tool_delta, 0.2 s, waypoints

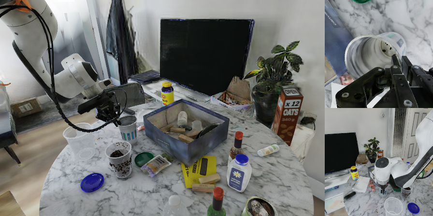R -242 465 741, 39 92 0, -92 39 -1, 12. Camera 579, -3 47 88, 100 7 0

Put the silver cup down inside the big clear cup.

R493500507500500500497
